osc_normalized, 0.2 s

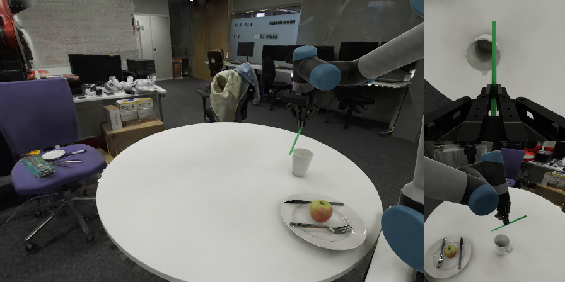R 510 -289 240, 0 -30 -96, 100 3 -1, 7. Camera 174 611 562, 62 -66 -42, -73 -69 0

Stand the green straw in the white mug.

[-0.055, -0.078, 0.044, -0.137, -0.002, 0.005, 1.00]
